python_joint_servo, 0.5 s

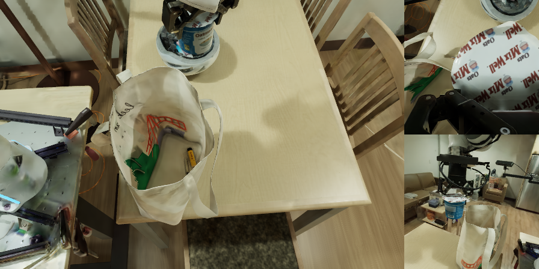R joints -5 -4 15 -114 19 105 71, 494 170 441, -14 28 -95, 91 42 -1, 82. Camera 479 -295 852, 2 47 -88, 100 -6 -1
arm.servo_j([-0.079, -0.068, 0.261, -1.997, 0.337, 1.834, 1.235])
arm.gripper.move(0.082)

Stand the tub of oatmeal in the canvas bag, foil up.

arm.servo_j([-0.138, -0.266, 0.167, -2.183, 0.343, 1.806, 1.168])
arm.gripper.move(0.042)
